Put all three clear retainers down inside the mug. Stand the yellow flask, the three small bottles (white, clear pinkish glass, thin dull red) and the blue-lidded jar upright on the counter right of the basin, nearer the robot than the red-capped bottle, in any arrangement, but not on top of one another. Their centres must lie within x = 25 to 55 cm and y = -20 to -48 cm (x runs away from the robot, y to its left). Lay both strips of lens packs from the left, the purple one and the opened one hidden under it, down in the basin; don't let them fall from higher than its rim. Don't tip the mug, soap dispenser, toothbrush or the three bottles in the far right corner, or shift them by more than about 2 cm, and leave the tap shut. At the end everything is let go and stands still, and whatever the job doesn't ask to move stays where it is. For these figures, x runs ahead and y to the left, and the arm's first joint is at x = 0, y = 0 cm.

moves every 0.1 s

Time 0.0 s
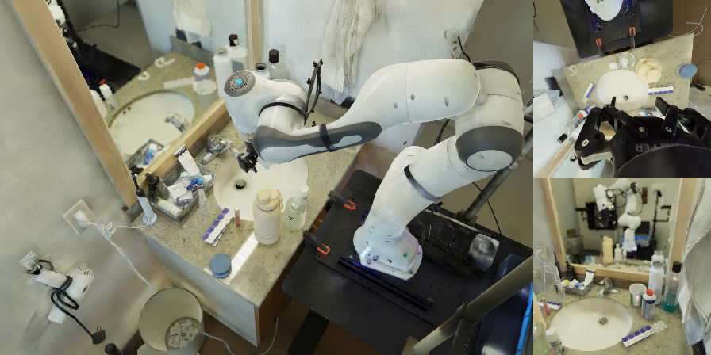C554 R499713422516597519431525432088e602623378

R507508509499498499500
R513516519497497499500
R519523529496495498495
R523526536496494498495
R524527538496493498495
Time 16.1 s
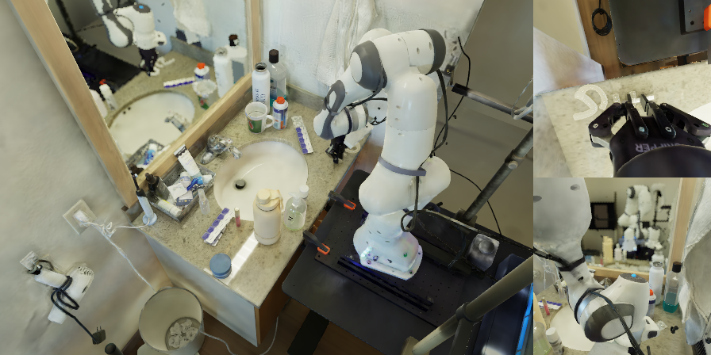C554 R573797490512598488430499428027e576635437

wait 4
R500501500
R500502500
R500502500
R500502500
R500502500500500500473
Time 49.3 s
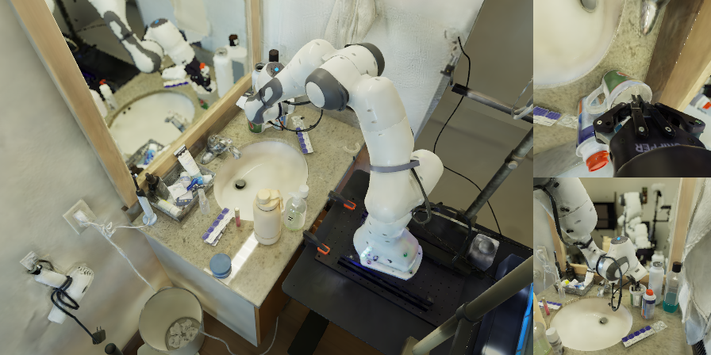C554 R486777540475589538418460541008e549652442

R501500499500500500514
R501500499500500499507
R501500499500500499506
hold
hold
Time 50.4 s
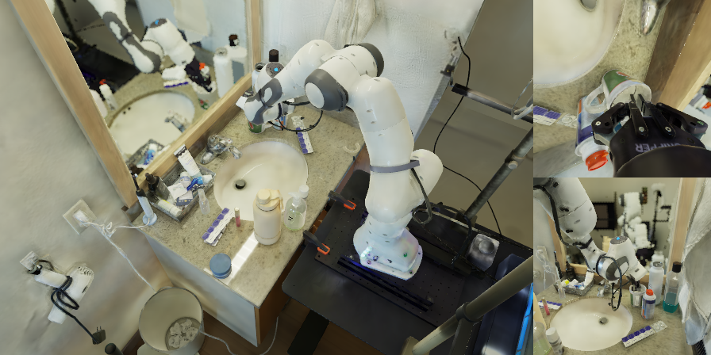C554 R486777540476589538418460541014e549652441

hold
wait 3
R502490498
R503479497
R509465491498501500500
R516454484497502499500
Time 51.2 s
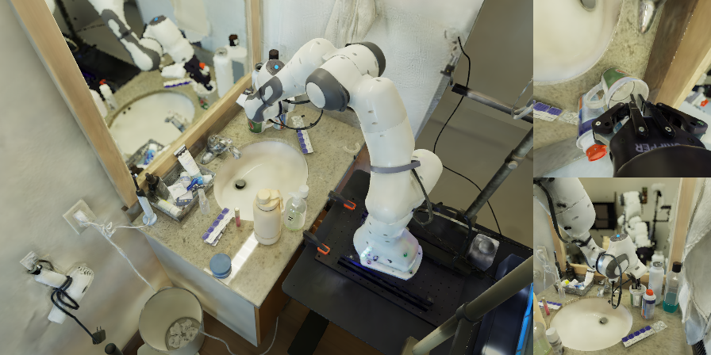C554 R487773541476589538418460542014e550649439

R527459474495504499500
R535468467494505498500
R541479462493505498500
R533488468495503498500
R534493469495503499513
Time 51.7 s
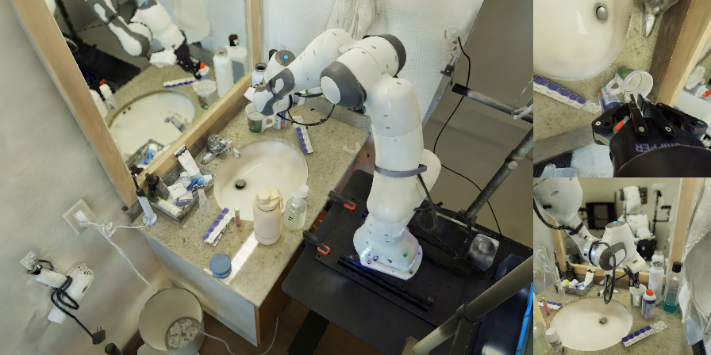C554 R498764533480592534420464548016e557639431

R536495470495504499513
R541496469494504498510
R532495475495503499500
R533496476495503499500
R536498477495504499500
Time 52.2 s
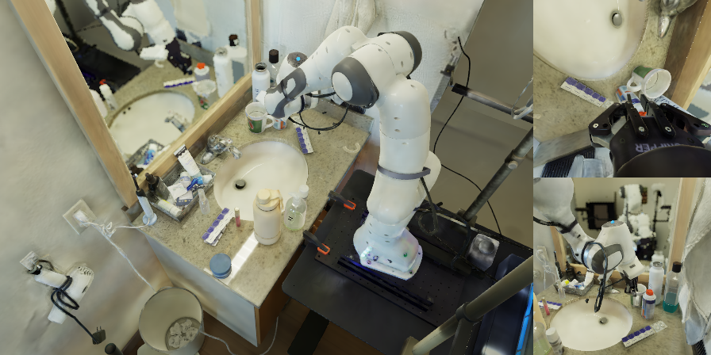C554 R511765524484594530422469554027e562634427

R542500477495505498500
R534499482496503499500
R535500484496503499500
R537502485495503499500
R542505486495504499500
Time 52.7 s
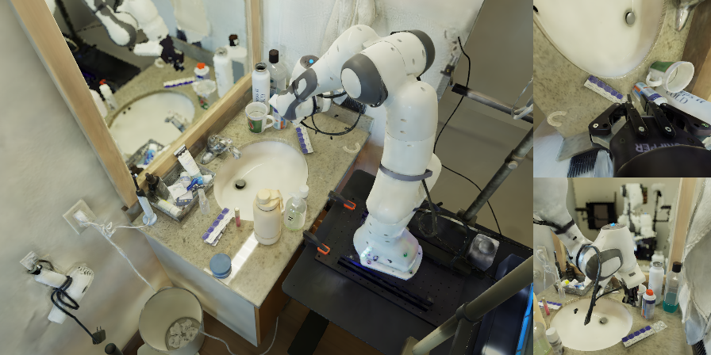C554 R523767519487596526425474560027e567631424

R534502489496502499500
R535503490496502499500
R536505490495502499500
R541507491495502499500
R533504493496501500500
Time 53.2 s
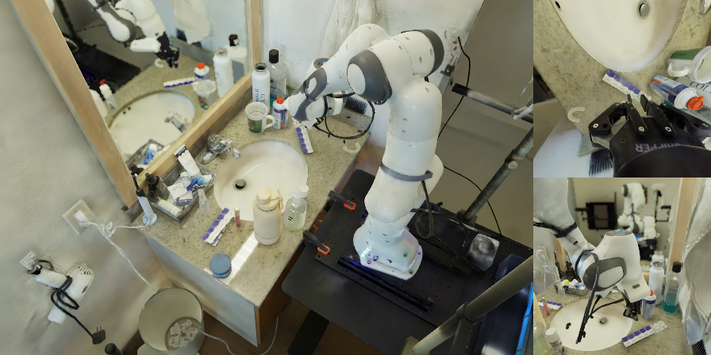C554 R539772516492598521428480567027e571630425

R534505493496502500500
R535506493495502501500
R540508492495503500500
R532505494496502501500
R532505494496502500500
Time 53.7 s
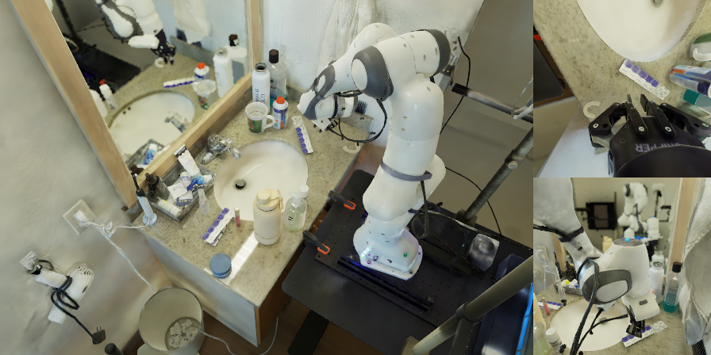C554 R553776513495599516432485571027e574630426

R534506493496502500500
R539508492495503500500
R531506494496502501500
R533506494496502500500
R535507493496503500500
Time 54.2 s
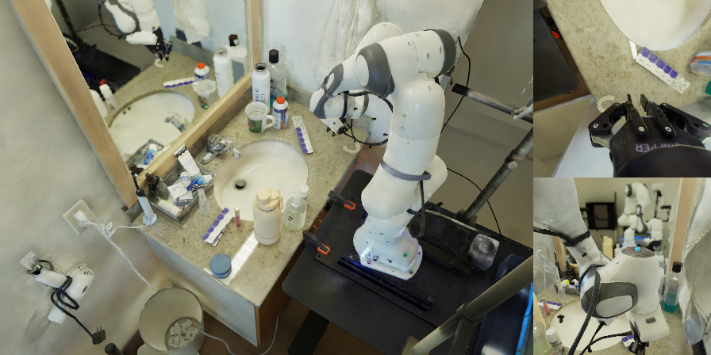C554 R567779510497599511435490576027e577630428

R540510491495503500500
R532508493496502500500
R533508493496502500500
R531508493496502500500
R531509493496502500500
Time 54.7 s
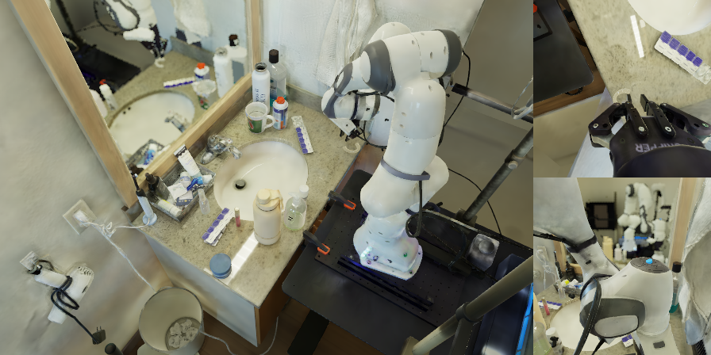C554 R580782506499600505439495579027e580630429

R529508494497502500500
R521506497
R517505498498500500500
R513504498498500501500
R512504498
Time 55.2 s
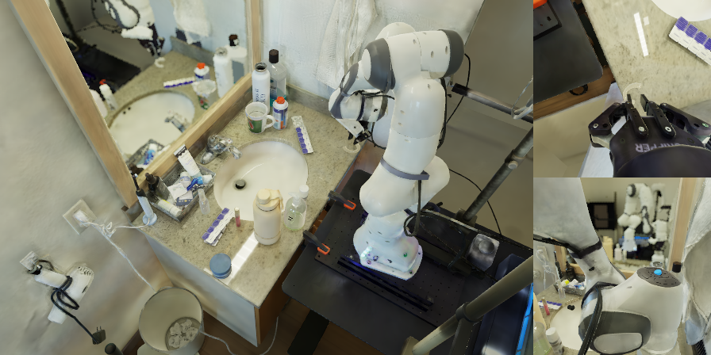C554 R588784504500600502442498581027e581630430

R512504499498500501500
R512503499
R511503500
R510503500499500500500
R509503500
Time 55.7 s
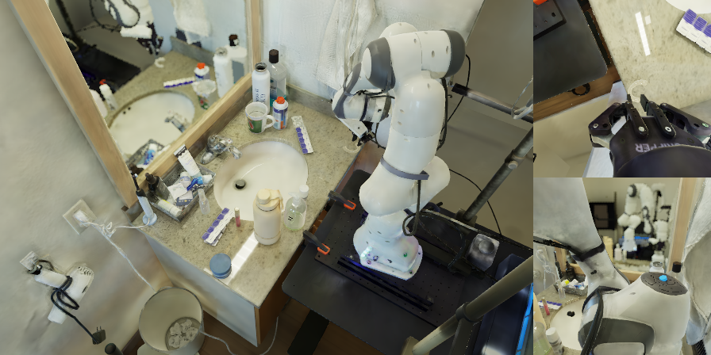C554 R592785503501600501443500582027e582630431

R506503500
R504502501
R502501502
R502501502
R502501502
R502501502
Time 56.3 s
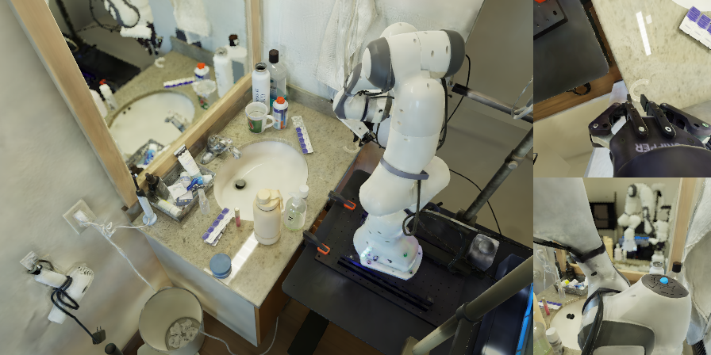C554 R593785503501600500443500582027e582631431

R501501503
R500500503
R499500503
R498500503
R498500503
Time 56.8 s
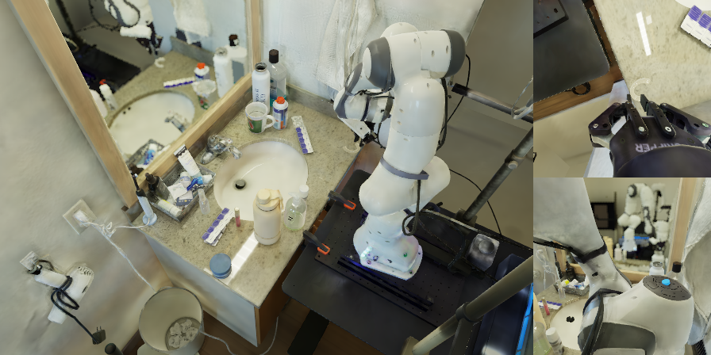C554 R593785503501600501442500582027e582631431

R498500502
hold
hold
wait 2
R500508500
R500516499
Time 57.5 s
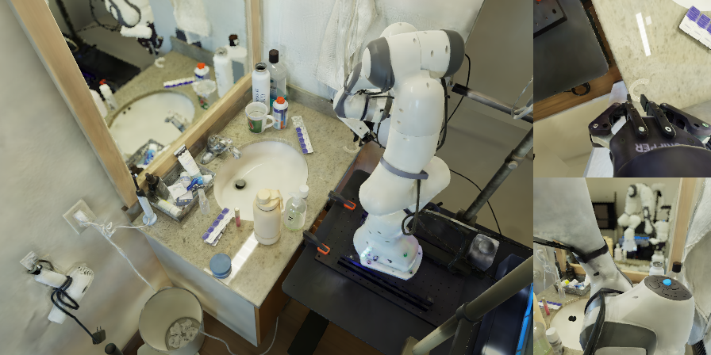C554 R593786503500600500443500582027e582631432

R500522500
R502523501
R503521503
R504515504
R504512505
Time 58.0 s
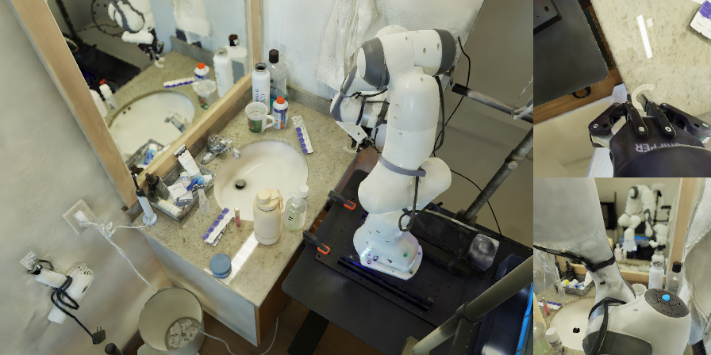C554 R592793501499600498443501582027e581635438

R504510506
R503509505
R503507505
R504507505
R504508505
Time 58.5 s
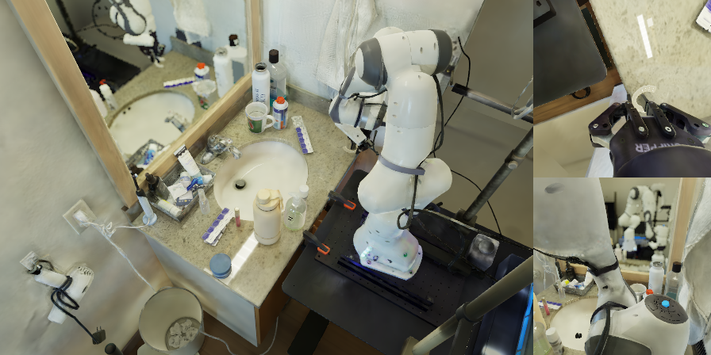C554 R592796502499600498443501582027e580637440

R504506505
R504504504
R504502504
R504500504
R504500504
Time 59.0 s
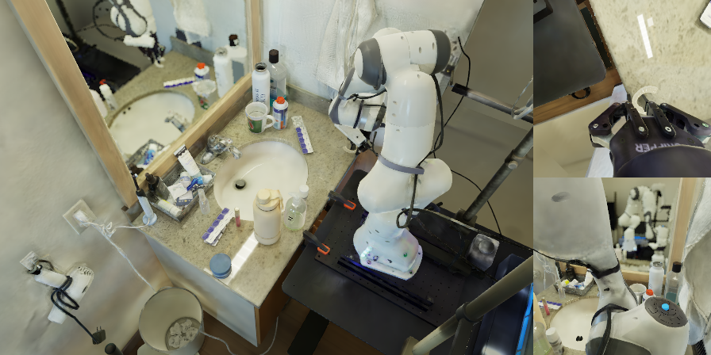C554 R592798502499600498443501582027e580638442

R504499504
R503500502
hold
hold
R500500498
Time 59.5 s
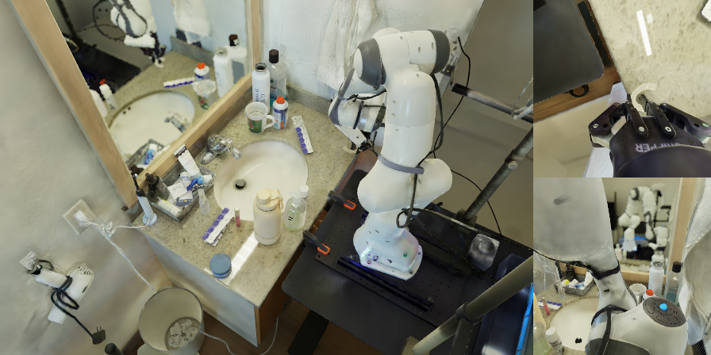C554 R593798503500600500442500582027e580638442

R500499497
R500499498
R500499498
hold
hold
hold
hold
R499498500
R499498500
R499498500
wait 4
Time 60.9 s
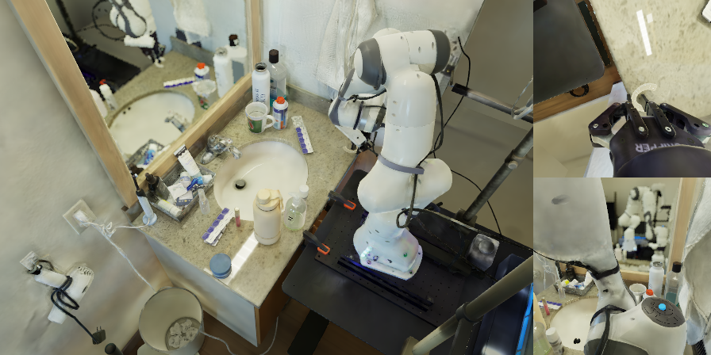C554 R593797503500600501442500582027e580638442

hold
hold
R500500499499500500473
R500500500499500500473
R500500500499500500476
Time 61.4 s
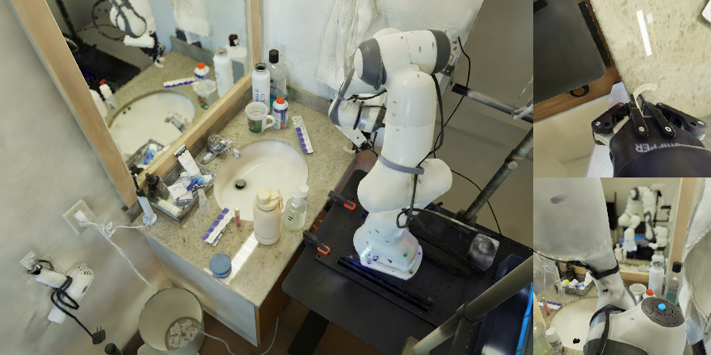C554 R593797503500600501442500582012e580638442

R500500500499500500485
R500500500499500500490
R500500500499500500490
R500500500499500500490
hold
hold
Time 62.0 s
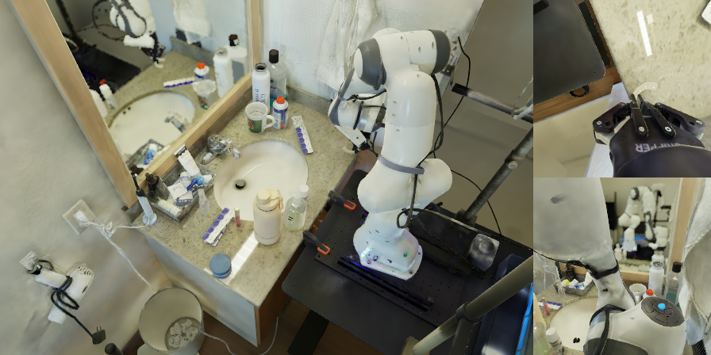C554 R593797503500600500442500582010e580638442

hold
hold
hold
hold
hold
hold
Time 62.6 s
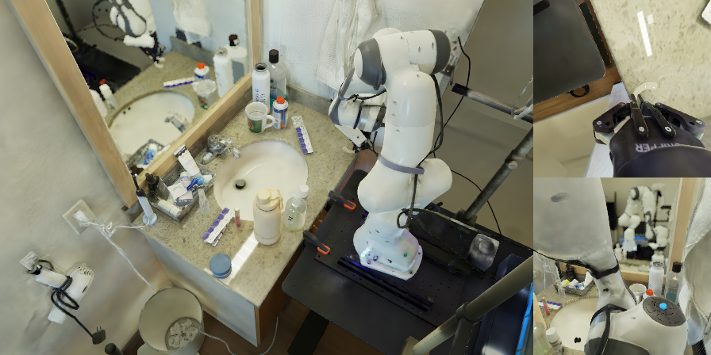C554 R593797503500600500442500581010e580637441

hold
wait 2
R499489500
R497476500
R484470504501497498490
R470467506503494497490
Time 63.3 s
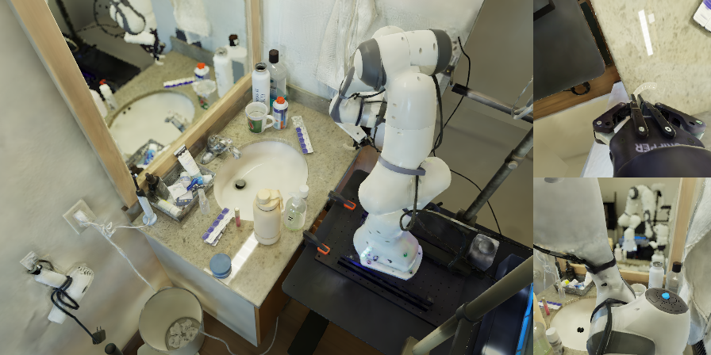C554 R592792505503600500441502581010e579635438

R460470505503493496490
R455476503503492496490
R455480501503492496490
R456482502503492495490
R470487501502494497490
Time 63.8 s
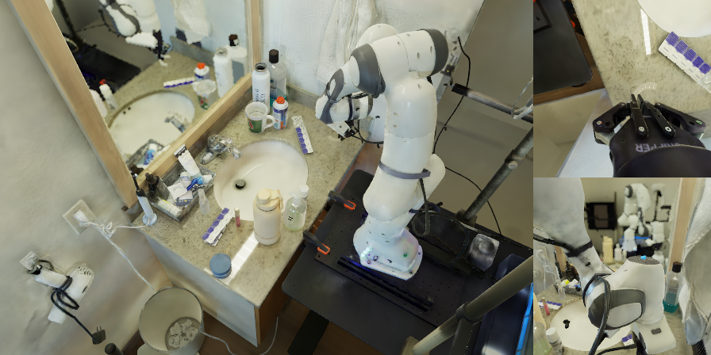C554 R575783508509600505433503574010e573632430

R469487503502494497490
R468486506502494496490
R462484509502493495490
R468487507502494496490
R465487508502494496490
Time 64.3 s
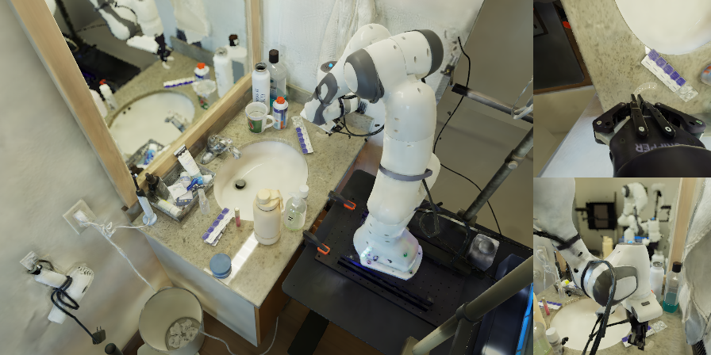C554 R562779510514599508427505568010e570631426

R464487508502493496490
R460485510502492495490
R467488508502494497490
R466488508502494496490
R464488509502493495490
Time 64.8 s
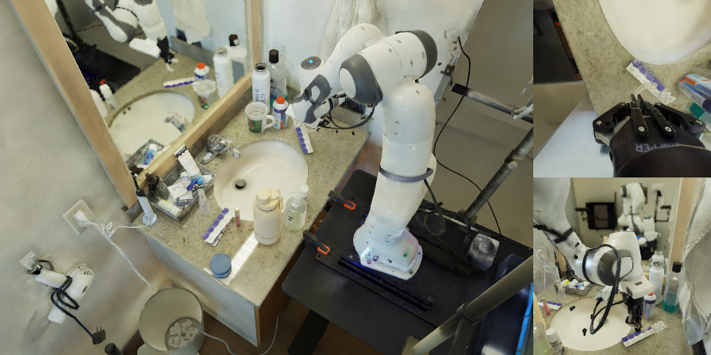C554 R549773512518598512422507562010e566631424

R459486510502492494490
R466490509502493496490
R464491509502493496490
R463492510502492495490
R458490511502492494490
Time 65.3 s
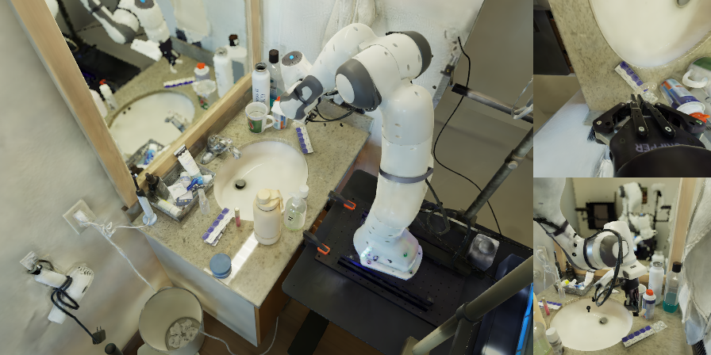C554 R537767515522596516417509555010e563631421

R464494509502493495490
R461494509502493495490
R459494510502492494490
R454492512502491494490
R461495510502493495490
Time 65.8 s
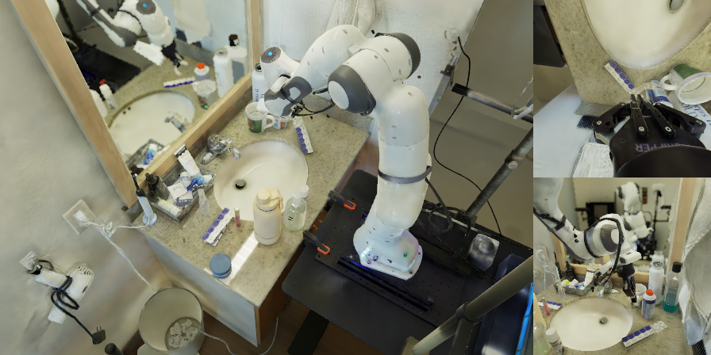C554 R524761518526594521413513548010e558633421

R460498514502493495490
R459500518502492494490
R455500522502491494490
R462503518501492495490
R462507521501491495490
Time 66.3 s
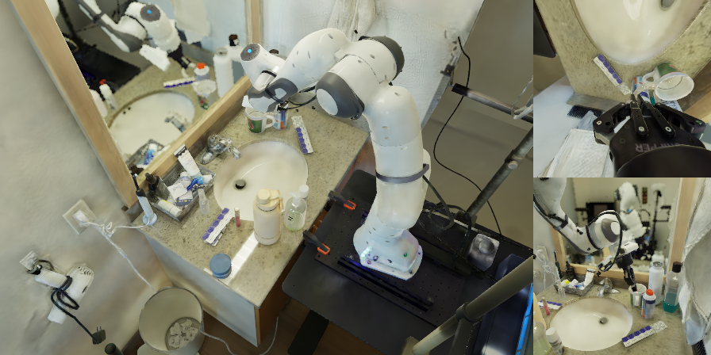C554 R512757524529592527411516543010e551637422

R464510523500491494490
R465511524500491494490
R467512522500491495490
R472513517499492496490
R476514514499493497490
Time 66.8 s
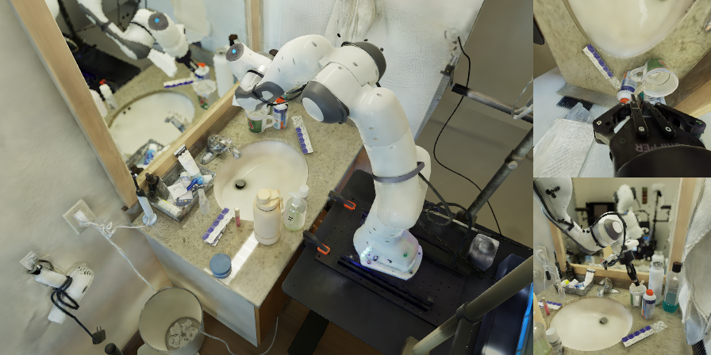C554 R503757531533589531410520538010e544643425

R479513512498494497490
R480512510498494498490
R481512509498494498490
R482512508498494499490
R483512507497494499490
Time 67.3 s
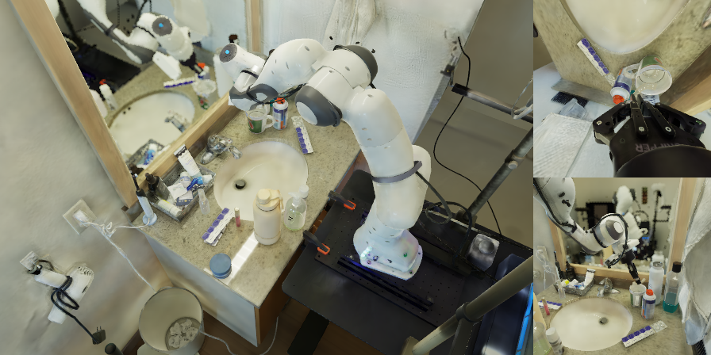C554 R499758535534588533409522535010e541647426

R483512507497494499490
R484512506497495499490
R486512504497496499490
R488512501497496500490
R490512500497496500490
